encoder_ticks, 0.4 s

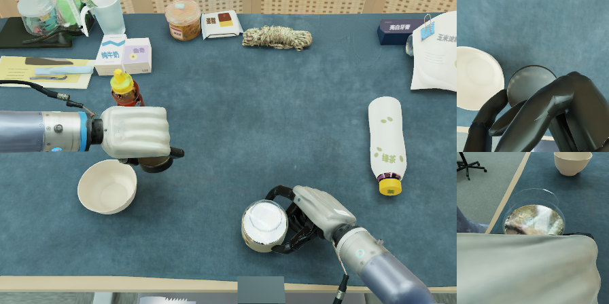R joints 22 -107 4 -97 -66 56 -19, 258 -32 42, -17 85 -50, 98 19 0, 78, tips -17 79 135, -23 144 143, -35 75 101, -46 77 80, -64 76 77. L joints -55 -65 10 -82 122 55 7, 346 189 118, 5 -1 -100, 20 -98 2, 59, tips 4 84 132, 18 135 147, 28 73 100, 37 82 77, 52 86 66. Camera 4 10 706, 52 7 -85, 7 -100 -4
2297,832,2098,941,1299,2684,1833,78,-17,79,135,-23,144,143,-35,75,101,-46,77,80,-64,76,77,1422,1313,2162,1113,3431,2676,2128,59,4,84,132,18,135,147,28,73,100,37,82,77,52,86,66

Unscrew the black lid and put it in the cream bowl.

2297,832,2098,941,1299,2684,1833,33,-17,79,135,-23,144,143,-35,75,101,-46,77,80,-64,76,77,1527,1290,2235,1324,3514,2867,2035,15,4,84,132,18,135,147,28,73,100,37,82,77,52,86,66
